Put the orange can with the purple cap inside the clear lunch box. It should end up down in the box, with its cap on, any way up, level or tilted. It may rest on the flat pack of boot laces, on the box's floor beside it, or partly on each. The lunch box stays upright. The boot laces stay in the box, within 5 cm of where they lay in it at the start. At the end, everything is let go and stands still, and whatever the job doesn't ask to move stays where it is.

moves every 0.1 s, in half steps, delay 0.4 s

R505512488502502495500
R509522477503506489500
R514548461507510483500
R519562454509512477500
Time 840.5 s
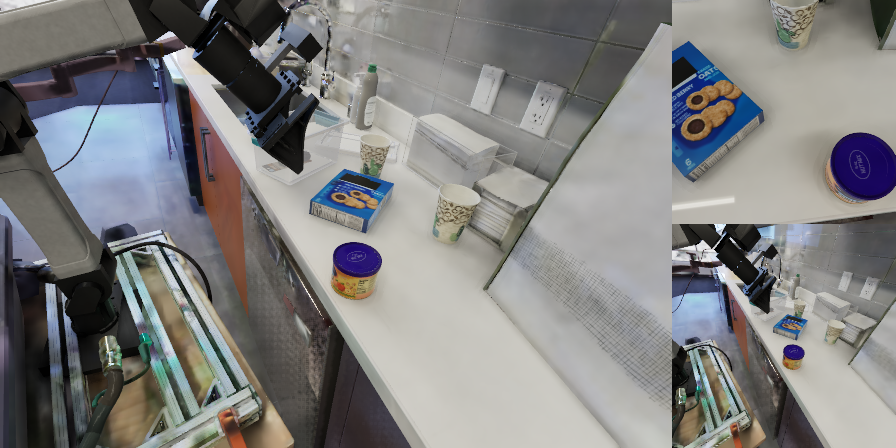C535 R491564379568569525535500406073

R524554463507510478500
R533550472507508474500
R539548475506508468500
R534552475505508470500
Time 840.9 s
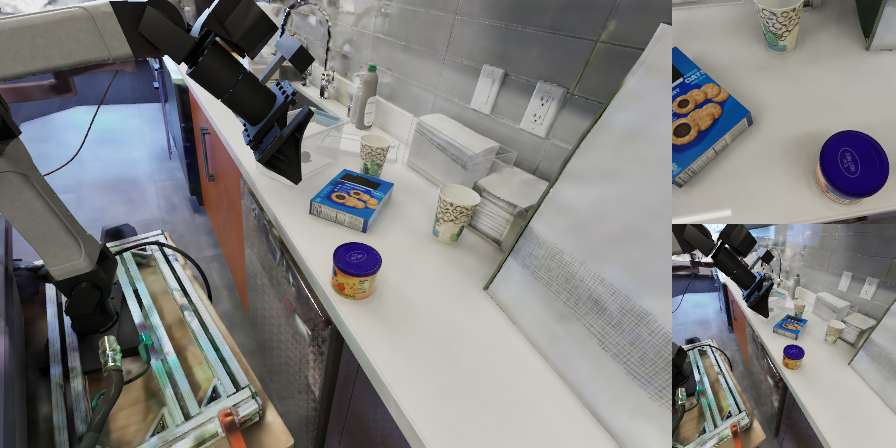C535 R491568374573565523530501405073

R534558474505508470500
R540556477506508468500
R539558475504508469500
R543560482505508470500
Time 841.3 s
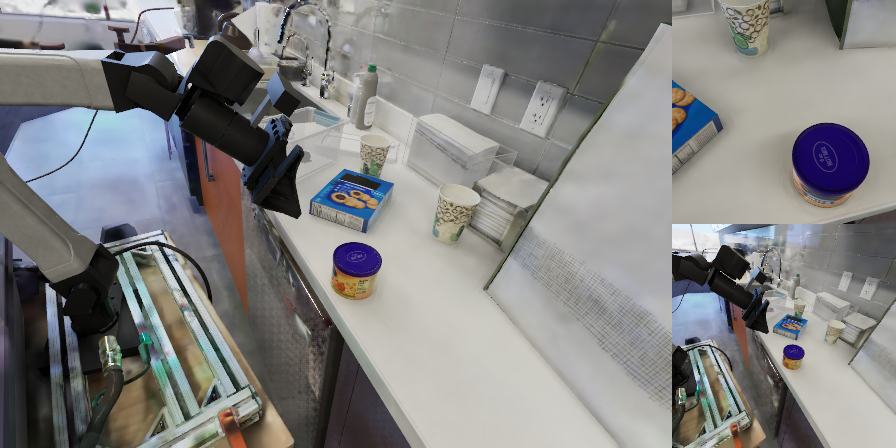C535 R493579368580556520523501403073

R547552487503508471500
R548546488504508473500
R542538489502508478500
R539532489502506483500
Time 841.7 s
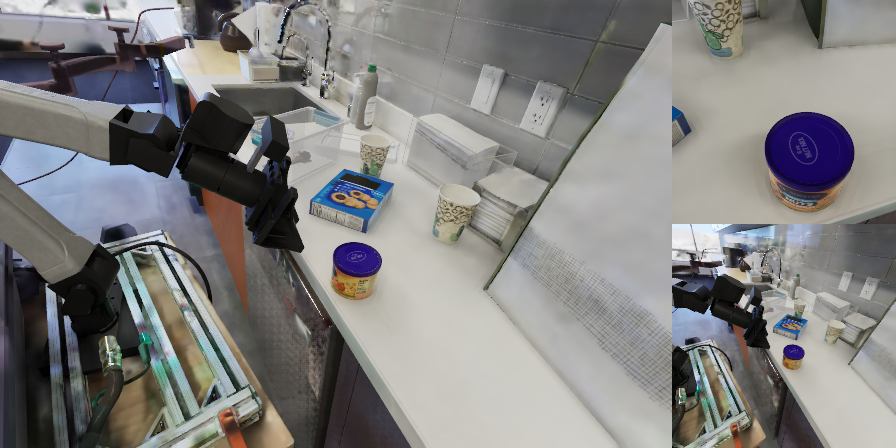C535 R496592364587547516518501402073

R536524490502506487500
R532524492502506490500
R524530494500506496500
R517534493
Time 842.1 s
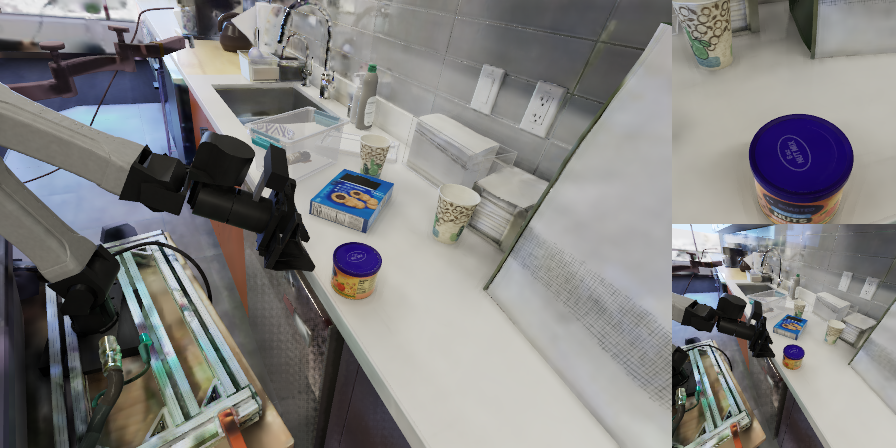C535 R502600363592537515516500401073

R512534494
R511534494
R511534494
R511534494500504504500
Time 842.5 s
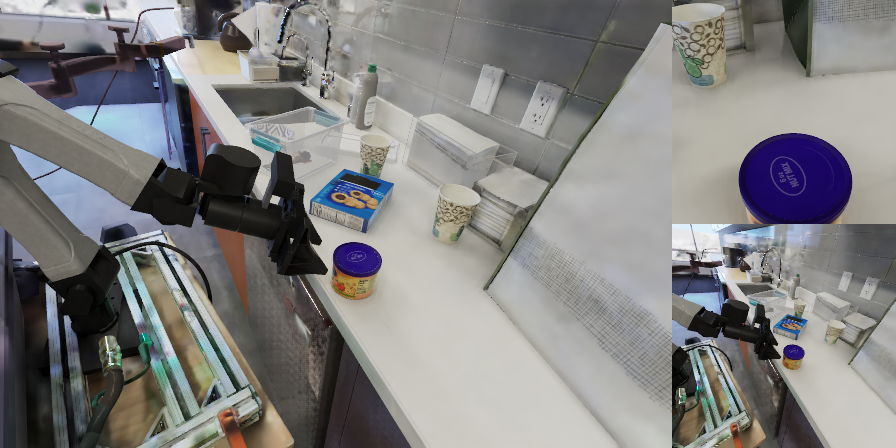C535 R507600363594531515515500401073

R506530495
R503524494
R499522494
R499524494500504504500
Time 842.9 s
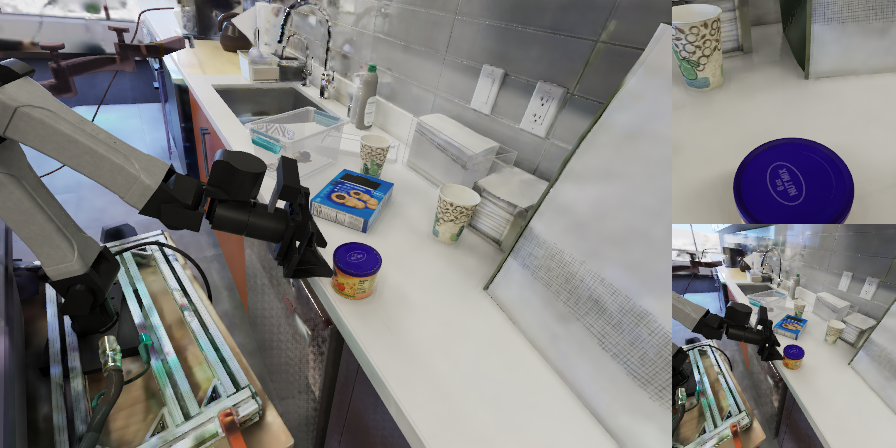C535 R510602363594530514515500401073

R496526493499504507500
R496528493499504507500
R495526494499504507500
R495522494498502505500
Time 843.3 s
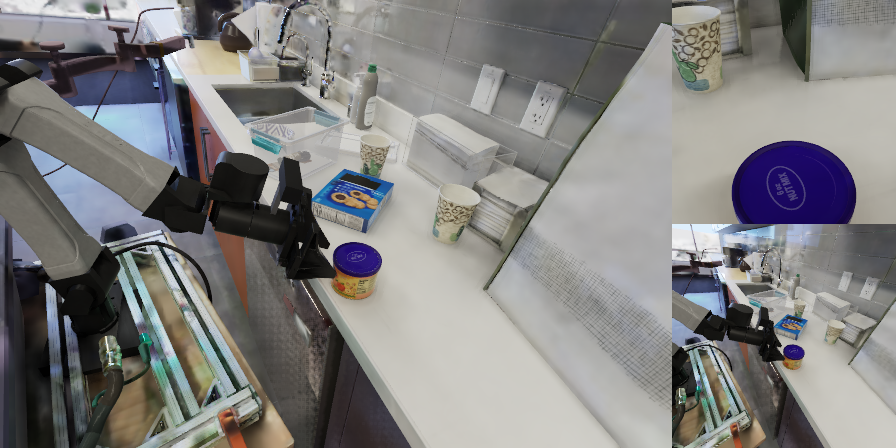C535 R511602363595529514515500401073

R495514496
R497506499
hold
hold
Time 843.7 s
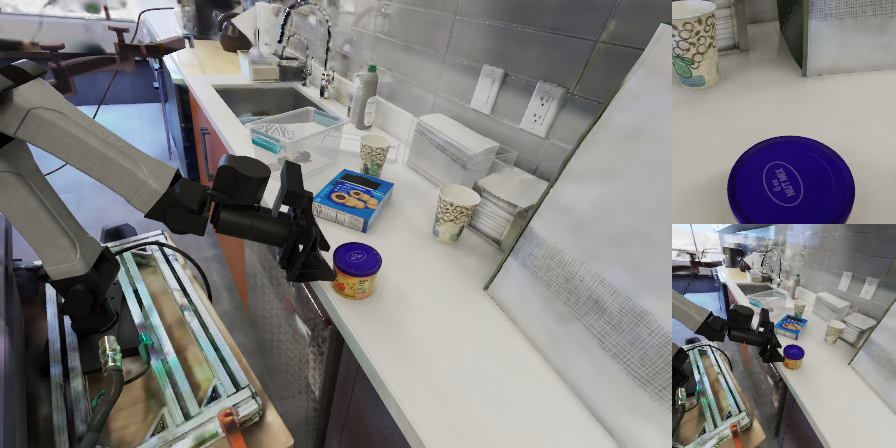C535 R511603363595530513514500401073

hold
R515502499
R529502499
R537500501
R540484504
R544466506502498490500
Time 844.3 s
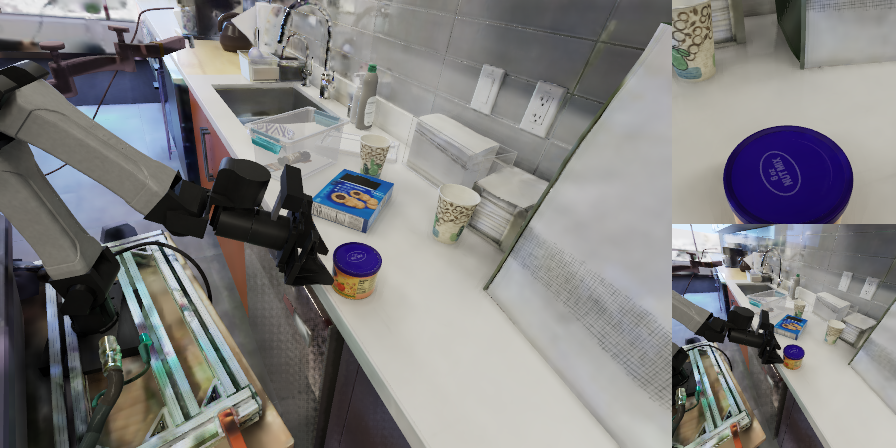C535 R510605362594532512513500401073

R542462507502498490500
R538468507503498492500
R533474508501498493500
R531476507501498493500
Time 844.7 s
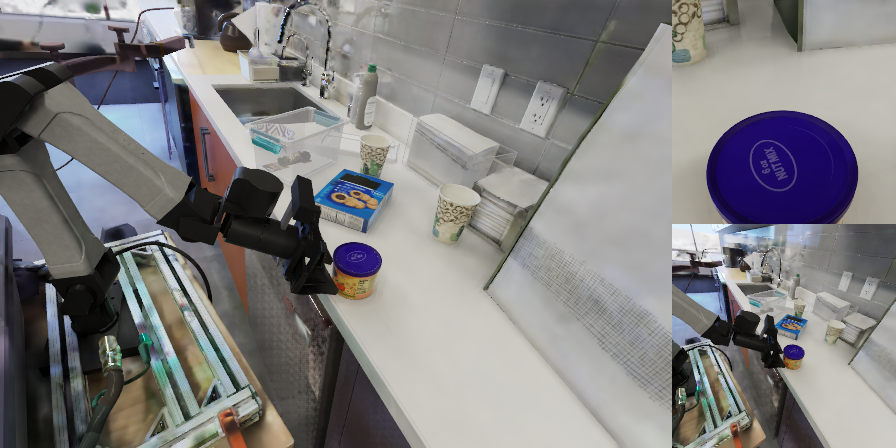C535 R513610362593536511512500401073

R528476506501498493500
R525474505501498493500
R522474504501498493500
R519476506502498495500
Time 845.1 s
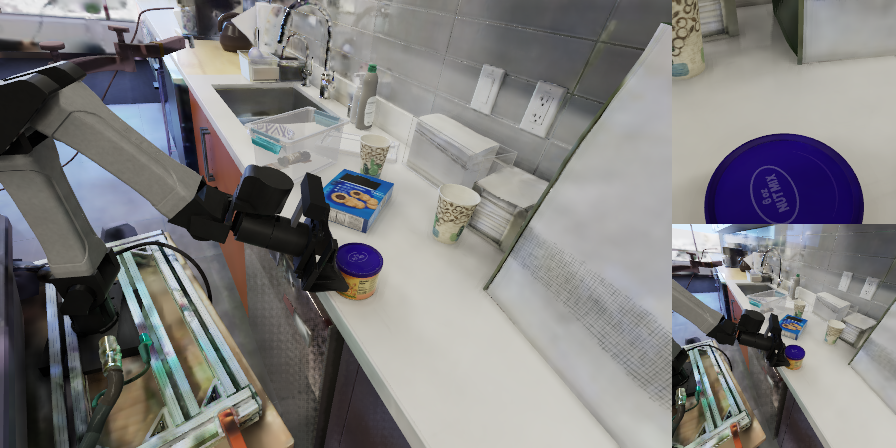C535 R517609362593534511512500401073

R516476505502498495500
R516476505502498495460
R516476505501498493460
R513476504501498493460
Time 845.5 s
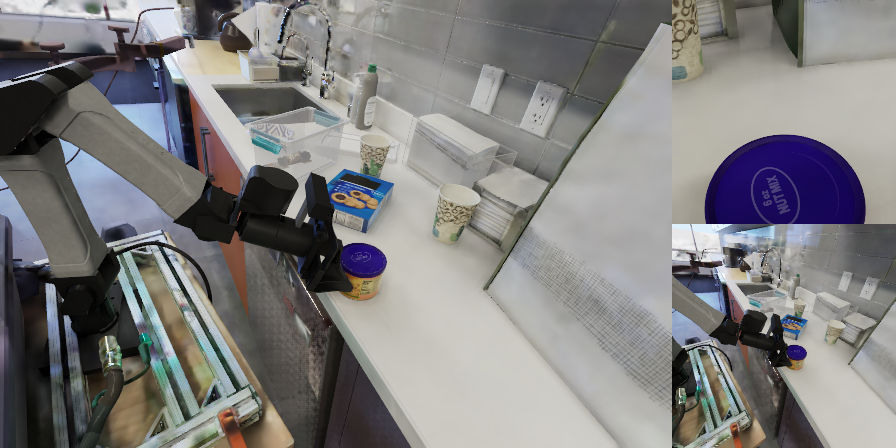C535 R519609362593534511512500401073

R513476504502498495460
R511476503502498495460
R511474503501498493490
R510474502501498493490
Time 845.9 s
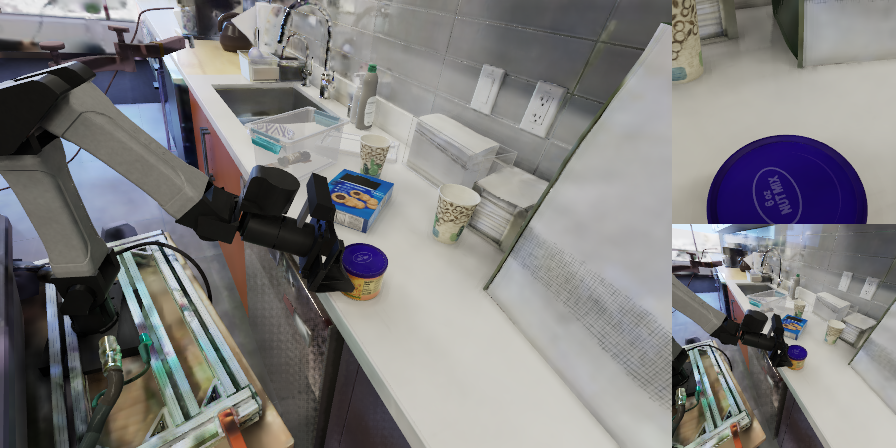C535 R519609362593534511512500401071

R511474503500498491490
R513468504502498490490
R518458504502498487490
R522446504502498486490
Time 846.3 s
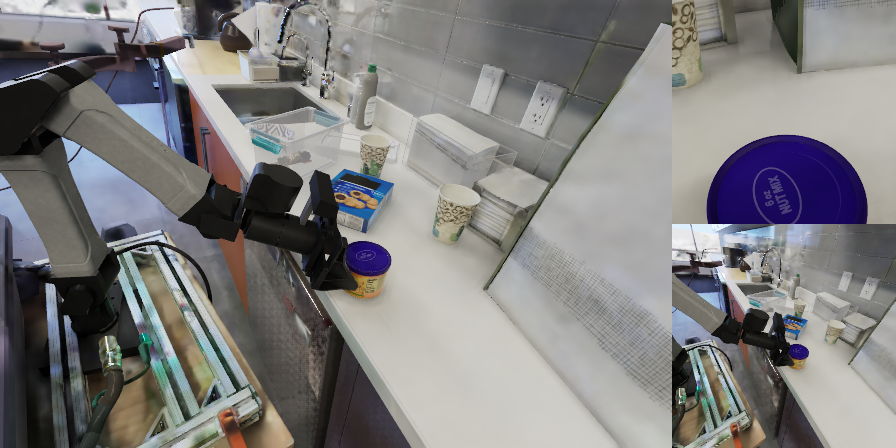C535 R521607362593534511512500401071

R518456504502498487490
R511470503502498490490
R503486505
R500490504
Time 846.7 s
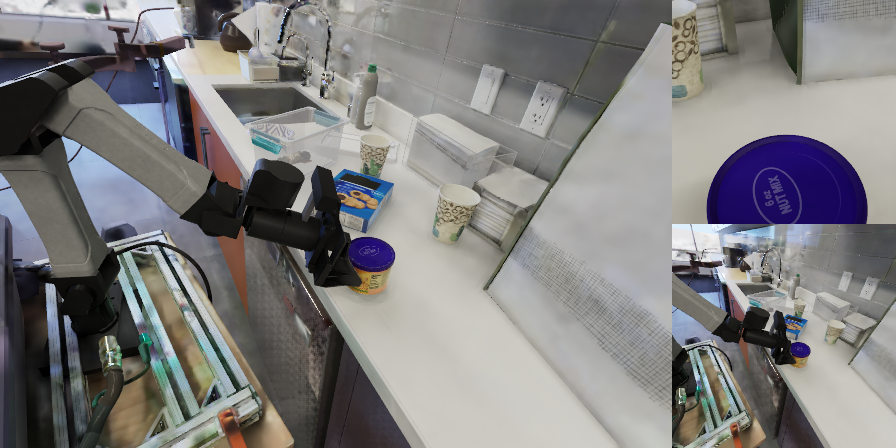C535 R522604363594531511512500401071

R500490504
R500490504
R500490504
R502490504
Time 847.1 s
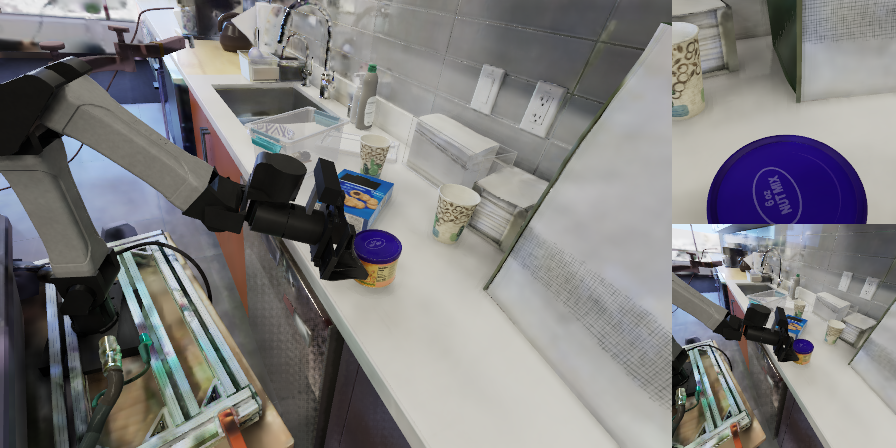C535 R524601363595528512512500401071

R501490502
R501492502
R498494501
hold
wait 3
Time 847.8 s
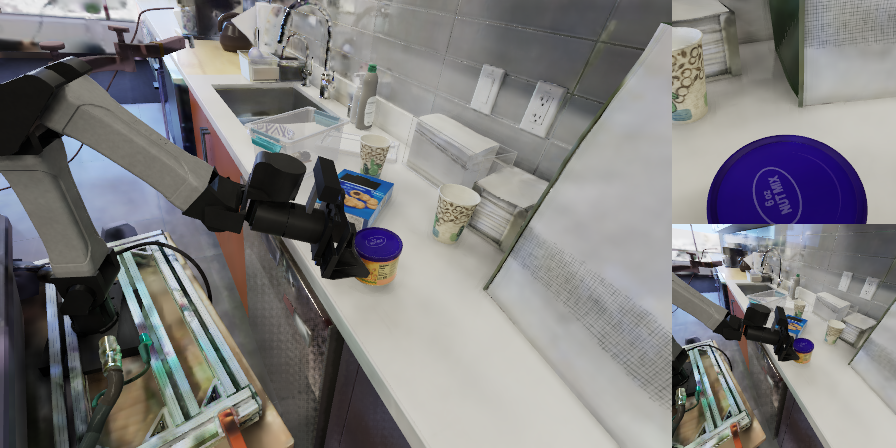C535 R524600363595527512513501401071

hold
hold
hold
hold
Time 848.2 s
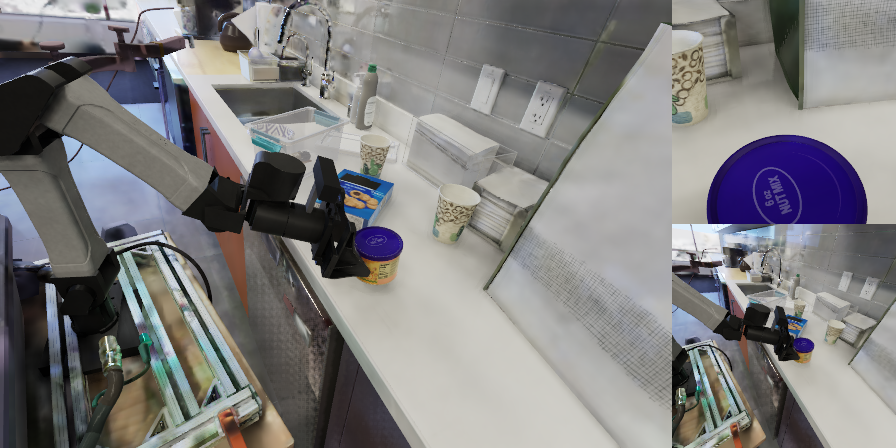C535 R525600363596526512513501401071

hold
hold
hold
hold
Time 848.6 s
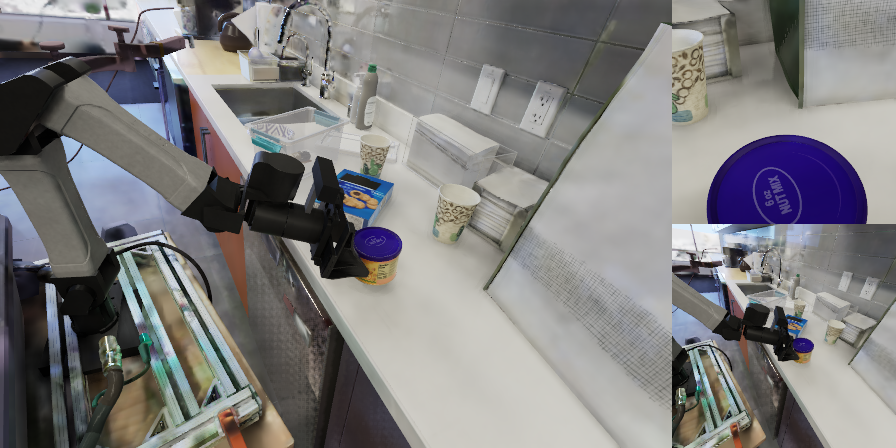C535 R524600363596526512513501401071

R498494510
R498484522499496503490
R494466541499490503490
R493448565499484503490
R494422589498480501490
R493408603497476499490
R486410611495474503490
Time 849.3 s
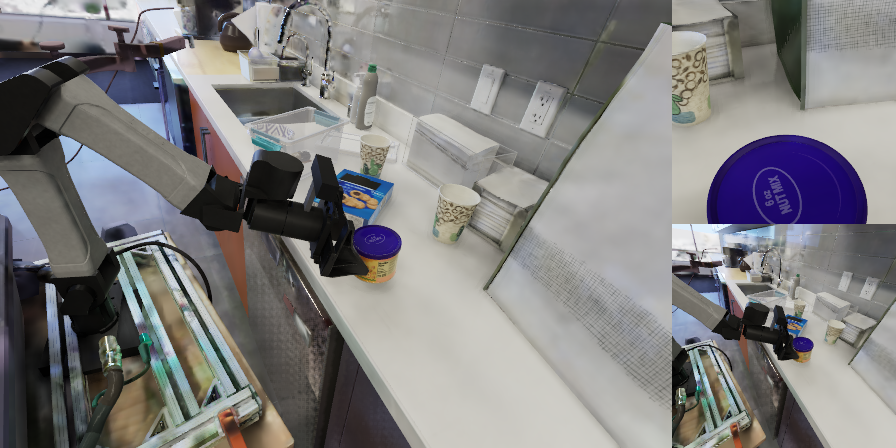C535 R524599364595527513514501401071

R481422611492474506490
R478446597491476509490
R480464583489480513490
R482480570487484514490
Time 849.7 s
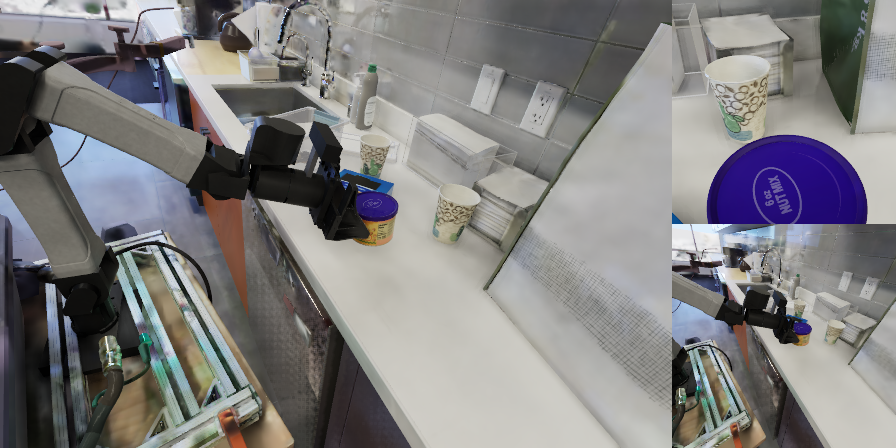C535 R523590377594526524524501403071

R491500543487490514490
R492508549487490514490
R490510555485488515490
R489502571484486513490
